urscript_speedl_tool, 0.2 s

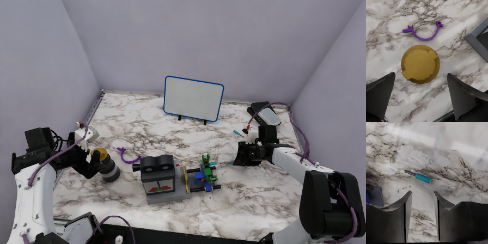R 275 757 395, -32 83 45, 95 25 21, 36. L -307 637 337, 45 64 63, 81 0 -59, 87. Camera 810, 2 78 63, 100 -3 0

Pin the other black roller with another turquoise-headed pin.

speedl(in_tool([0.001, 0.003, -0.003, 0.33, 0.02, -0.62]), a=5) # right
rq_move(148) # right
speedl(in_tool([0.000, 0.000, 0.000, 0.00, 0.00, 0.00]), a=5) # left
rq_move(1) # left
